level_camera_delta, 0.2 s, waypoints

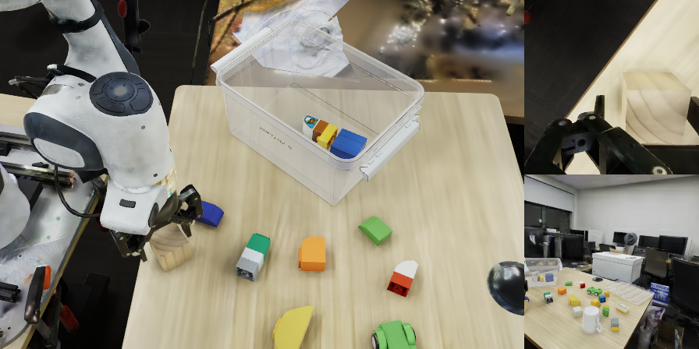R -160 780 453, 0 100 0, 83 0 55, 76. Camera 817, 0 79 61, 100 0 0

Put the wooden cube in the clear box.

R506502503500500500499
